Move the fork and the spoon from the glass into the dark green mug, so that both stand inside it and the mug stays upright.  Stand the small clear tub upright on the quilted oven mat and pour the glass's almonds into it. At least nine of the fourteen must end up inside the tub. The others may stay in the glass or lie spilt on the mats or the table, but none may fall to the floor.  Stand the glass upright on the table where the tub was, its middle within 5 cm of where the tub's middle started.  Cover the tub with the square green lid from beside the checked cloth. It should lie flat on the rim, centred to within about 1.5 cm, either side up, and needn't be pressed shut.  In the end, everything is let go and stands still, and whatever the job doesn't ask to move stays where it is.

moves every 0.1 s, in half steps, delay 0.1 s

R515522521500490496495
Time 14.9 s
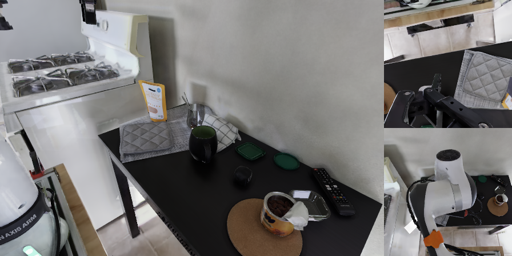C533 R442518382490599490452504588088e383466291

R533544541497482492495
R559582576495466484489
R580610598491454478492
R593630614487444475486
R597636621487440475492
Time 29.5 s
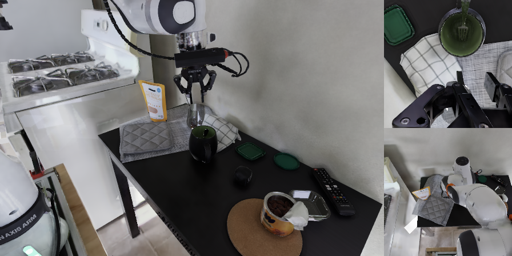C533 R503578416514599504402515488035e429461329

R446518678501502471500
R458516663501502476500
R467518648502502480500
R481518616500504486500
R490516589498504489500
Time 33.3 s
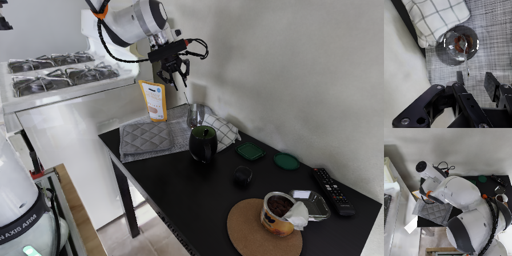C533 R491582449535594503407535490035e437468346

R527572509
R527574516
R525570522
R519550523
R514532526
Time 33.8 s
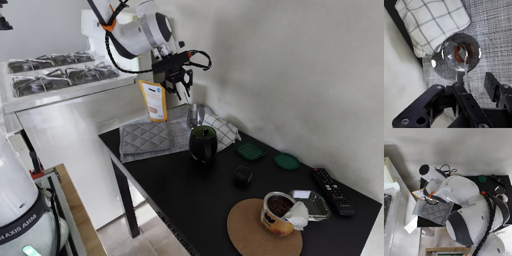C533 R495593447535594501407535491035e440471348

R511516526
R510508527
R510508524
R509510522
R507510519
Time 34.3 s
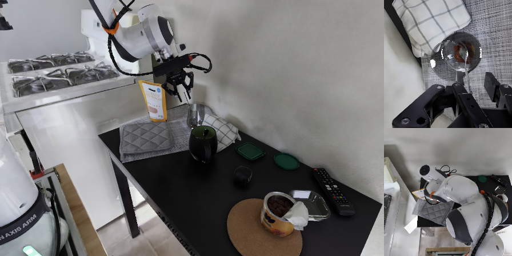C533 R495593448535594502407535491035e442472350

R506510513
R504508510
R502502503
hold
R499496498
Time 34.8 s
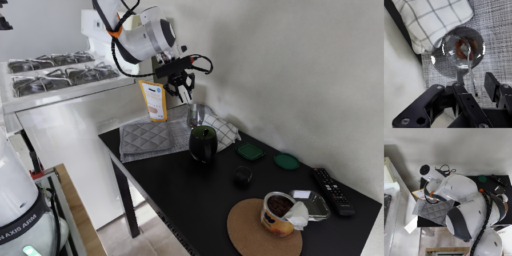C533 R496595450535594503407535491035e443473351

R498496497
R498496497
R500498496
R500498496
R500498496
R500498496
R500498496
R500498496
R500498496
R500498496
R500498496
R498498497
R498498497
R498498497
R498500497
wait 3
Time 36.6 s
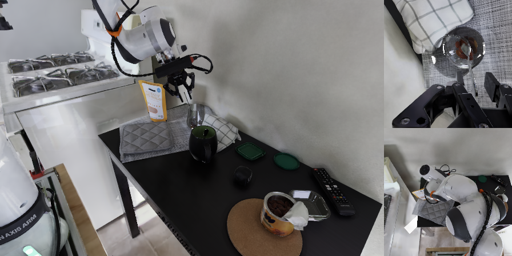C533 R496595450535594503407535491035e443473351

hold
R500500500500500500464
R500498500500500500464
R500498500500500500468
R500498500500500500478
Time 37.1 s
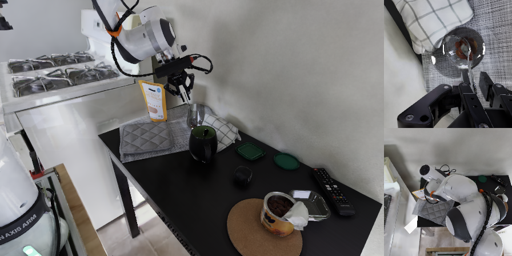C533 R496595450535594503407535491012e443473351

R500498500498500501488
hold
R504474500501500506500
R509450499504500514500
R513420499508500521496
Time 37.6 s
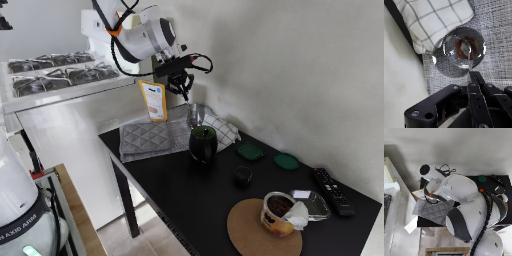C533 R496593450533594504406533492004e442472349

R516398499509498525496
R519374500508498524496
R515358502508496524496
R511364498508496521496
R507376493507494519496
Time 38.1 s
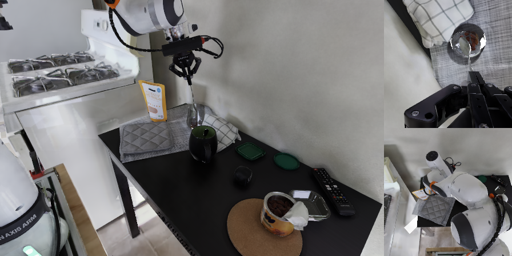C533 R500571449521597509402522495004e438467341

R507414458507490515496
R507448425507486512496
R510478376508480509496
R510494335509478506496
R509498315513476501496
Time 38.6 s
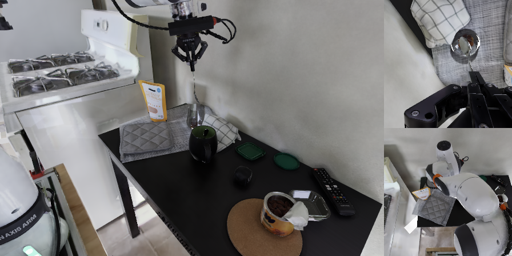C533 R503560435512598514402514489004e429461331

R509494308513476499496
R505492327512478497496
R503490350511480495496
R500490391511484495496
R499492423511486495496
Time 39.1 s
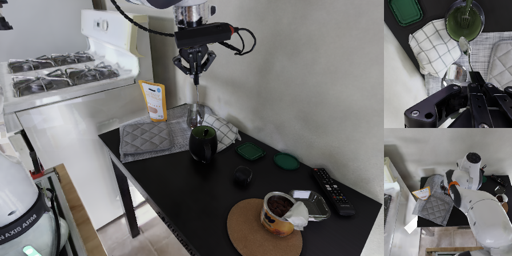C533 R505560405509598519403513479004e415457320

R500492462510490496496
R501494487507492496496
R503492505507494496496
R505494511505496497496
R506494513506496499496
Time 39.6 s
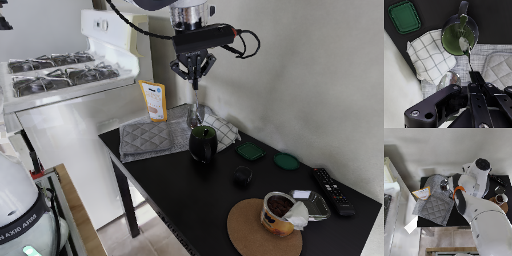C533 R504560396509597521404514476004e408457315

R507494515506496499496
R507494512506496499496
R505496508
R503498505
hold
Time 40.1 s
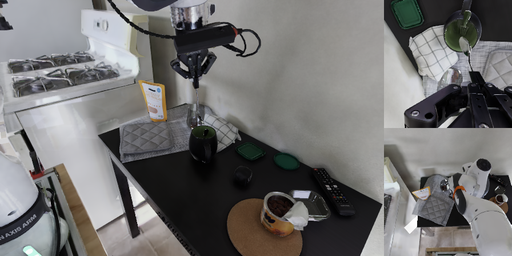C533 R505559398509597524405516474004e408457315

hold
hold
R500530500
R500558500
R497598499
R493626500
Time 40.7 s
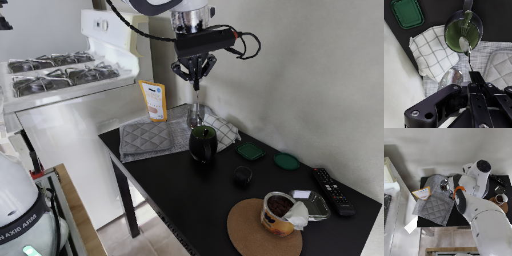C533 R505564397510596524405516475004e411457316

R489632502
R490628504
R492602505
R493582507
R493562504
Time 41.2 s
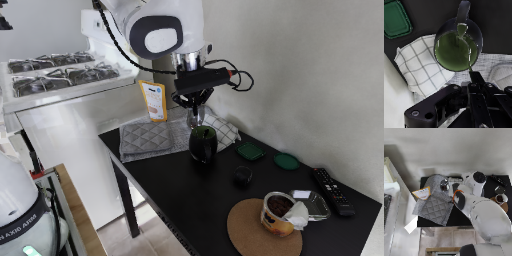C533 R504585397510597524405516475004e421458321

R493550504
R494532501
R494520501
R492512503
R492510503
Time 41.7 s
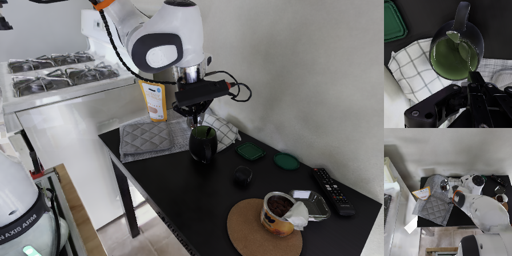C533 R504590397510596524405516475004e425459324

R492510503498500501531
R494508501498500501531
R496506500498500501530
R498502501500500500520
R501498502499500498510
